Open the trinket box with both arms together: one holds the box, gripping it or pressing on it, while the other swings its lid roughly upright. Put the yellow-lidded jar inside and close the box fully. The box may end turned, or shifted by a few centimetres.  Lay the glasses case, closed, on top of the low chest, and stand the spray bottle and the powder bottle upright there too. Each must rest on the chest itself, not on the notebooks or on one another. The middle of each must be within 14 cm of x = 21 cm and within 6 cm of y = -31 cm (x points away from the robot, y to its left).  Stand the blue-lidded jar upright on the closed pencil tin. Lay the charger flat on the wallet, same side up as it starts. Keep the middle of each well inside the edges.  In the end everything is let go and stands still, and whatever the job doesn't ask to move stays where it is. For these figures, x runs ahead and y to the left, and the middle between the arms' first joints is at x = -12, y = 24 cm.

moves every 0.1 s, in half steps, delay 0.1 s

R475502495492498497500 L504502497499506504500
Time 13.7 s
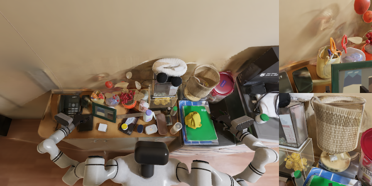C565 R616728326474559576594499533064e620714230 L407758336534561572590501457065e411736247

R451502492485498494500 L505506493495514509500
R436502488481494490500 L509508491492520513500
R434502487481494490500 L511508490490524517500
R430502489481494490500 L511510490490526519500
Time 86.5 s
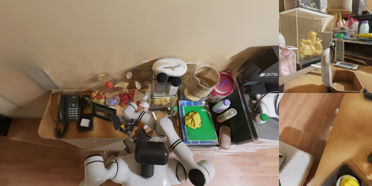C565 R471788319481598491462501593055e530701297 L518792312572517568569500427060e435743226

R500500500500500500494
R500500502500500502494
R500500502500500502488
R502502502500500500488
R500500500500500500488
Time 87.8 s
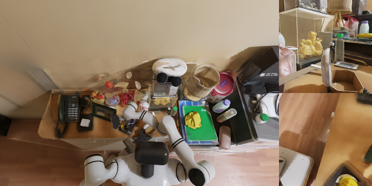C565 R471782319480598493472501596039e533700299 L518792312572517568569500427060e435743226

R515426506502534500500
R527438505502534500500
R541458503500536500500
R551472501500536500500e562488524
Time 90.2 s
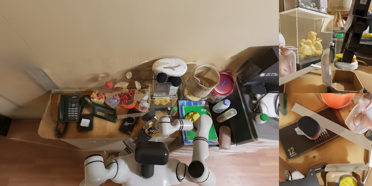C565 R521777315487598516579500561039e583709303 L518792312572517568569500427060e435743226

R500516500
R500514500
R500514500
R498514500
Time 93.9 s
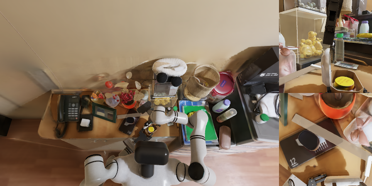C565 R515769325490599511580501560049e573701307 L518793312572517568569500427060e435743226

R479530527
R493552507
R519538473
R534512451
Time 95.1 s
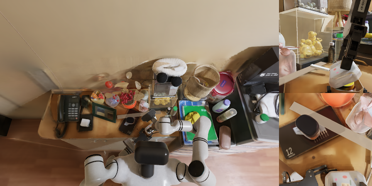C565 R521780315486598516579501561049e583712301 L518793312572517568569500427060e435743226

R505508495
R503508496502500502500
R504510497
R504510497
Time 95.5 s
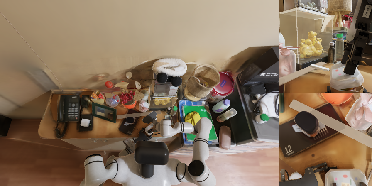C565 R522782314485597518580501560049e585714299 L518793312572517568569500427060e435743226

R502510498502500502500
R502512498
R502508498
hold
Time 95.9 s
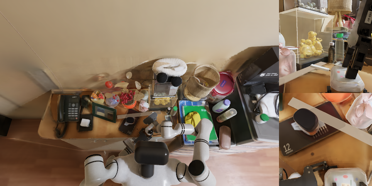C565 R523784314485597519580501561049e586716298 L518793312572517568569500427060e435743226

hold
hold
hold
L500500500500500500514
L500500500500500500506
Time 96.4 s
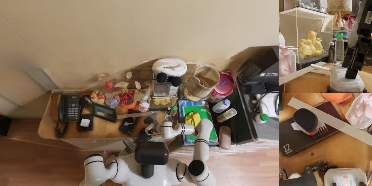C565 R523784314485597519580501560049e586716298 L518793312572517568569500427060e435743226

L500500500500500500505
hold
hold
hold
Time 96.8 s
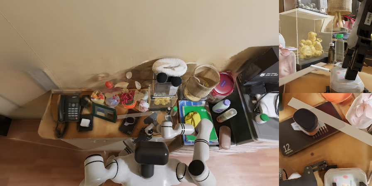C565 R523784314485597519580501560049e586715298 L518792312572517568569500427064e435742225

hold
R502476500 L484498486
R502452500 L470494472
R512438515 L463494463
R521444521 L465492466
R523454523 L472492471
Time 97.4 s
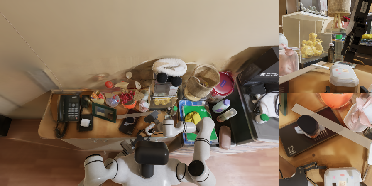C565 R524775314484597518579502561049e587711300 L513791308572517568569500427064e432740222

R516472514 L484496482
R514478514 L486494484
R516478514 L486490486
R516478516 L486490486
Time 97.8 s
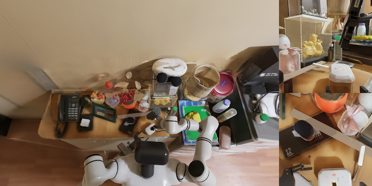C565 R527769317484597518579501561049e589707301 L509789304572517568569500427064e429737219

R514484512 L490492487
R510486511 L492494489
R507488509 L493496491
R507488509 L493496493
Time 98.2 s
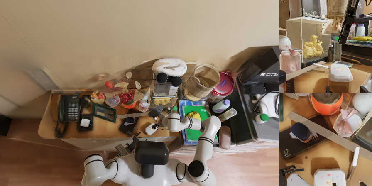C565 R529766319484597519579501561049e591704301 L507788302572517568569500427064e428735217

R507490507 L495496493
R507490507 L495494493
R507490507 L495494493
R505494505 L497498496
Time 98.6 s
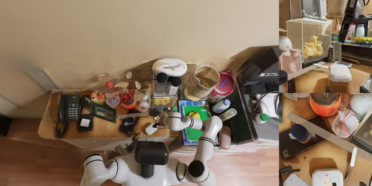C565 R530765320485597519579501561049e591704301 L506787301572517568569500427064e427734216

R503496504
hold
hold
hold
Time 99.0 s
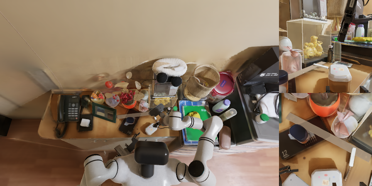C565 R531764320485597519580501561049e592703301 L506787301572517568569500427064e427734216

hold
hold
hold
hold
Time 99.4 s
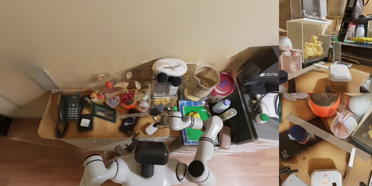C565 R531764321485597519580501561049e592703301 L506787301572517568569500427064e427734216

hold
hold
hold
hold
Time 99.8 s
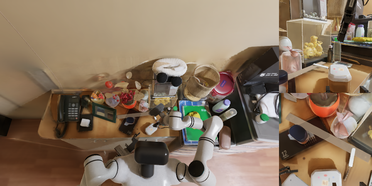C565 R531764321485597519580501560049e592703301 L506787301572517568569500427064e427734216

done
